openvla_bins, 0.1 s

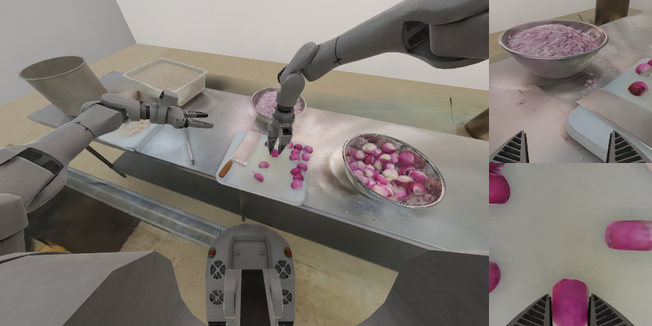R 149 -56 739, 2 59 81, -100 5 -1, 33. L -176 -203 723, 80 -4 60, 43 73 -53, 75. Base. Head 0 54. Camera 626, -1 -58 -81

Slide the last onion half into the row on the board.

124 127 128 128 128 128 60 128 128 128 128 128 128 159 128 128 128 128 128
